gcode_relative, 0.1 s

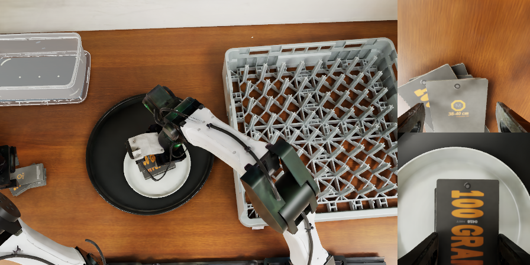R 294 113 74, -11 45 -89, 94 34 6, 48. L 267 506 34, 2 2 -100, 98 18 2, 60. Camera 23 -7 900, 37 1 -93, -3 -100 -2

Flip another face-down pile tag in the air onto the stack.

T1 G91 G1 X-0.5 Y-0.4 Z-3.6 A-0.3 B0.3 C0.0 S43.9
T2 G91 G1 X-0.1 Y-1.2 Z-1.8 A-0.1 B-0.1 C0.0 S59.9
